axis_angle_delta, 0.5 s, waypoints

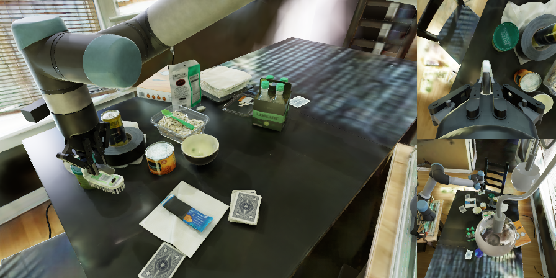R 661 331 153, 0 0 -100, 29 -96 0, 18. Camera 198 498 525, 50 -62 -60, -80 -60 -4

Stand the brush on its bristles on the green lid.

position: 12.6 -2.1 0.2; rotation: -0.02 0.07 -1.00 7.9; gripper: 0.0
